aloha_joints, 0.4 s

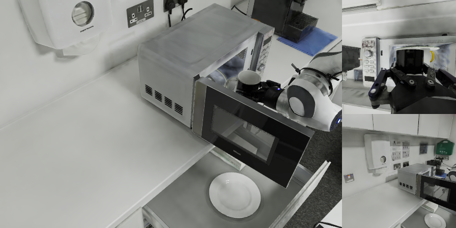R joints 8 1 -27 -140 150 143 -161, 602 -165 120, 96 -3 -29, 3 100 0, 80. Camera 93 579 848, 55 -44 -71, -62 -78 0
[0.136, 0.014, -0.472, -2.440, 2.626, 2.503, -2.804, 0.91]

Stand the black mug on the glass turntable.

[0.152, 0.210, -0.442, -2.222, 2.659, 2.525, -2.728, 0.46]
